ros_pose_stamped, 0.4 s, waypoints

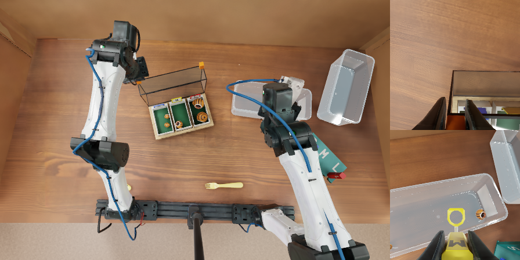R 383 -261 263, 61 -43 -67, -40 -89 22, 18. L 491 231 188, 25 8 -96, 29 -96 -1, 16. Camera 156 9 862, 20 0 -98, 4 -100 0
right_pose: {position: {x: 0.3825, y: -0.2611, z: 0.2625}, orientation: {x: 0.901, y: -0.146, z: 0.366, w: 0.182}}
right_gripper: {position: 0.0176}
left_pose: {position: {x: 0.4912, y: 0.2310, z: 0.1880}, orientation: {x: -0.981, y: -0.144, z: -0.131, w: 0.023}}
left_gripper: {position: 0.0160}

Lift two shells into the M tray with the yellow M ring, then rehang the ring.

right_pose: {position: {x: 0.4079, y: -0.3471, z: 0.2846}, orientation: {x: 0.861, y: -0.404, z: 0.274, w: 0.142}}
right_gripper: {position: 0.0024}
left_pose: {position: {x: 0.4874, y: 0.2264, z: 0.1851}, orientation: {x: -0.983, y: -0.135, z: -0.119, w: 0.021}}
left_gripper: {position: 0.0108}
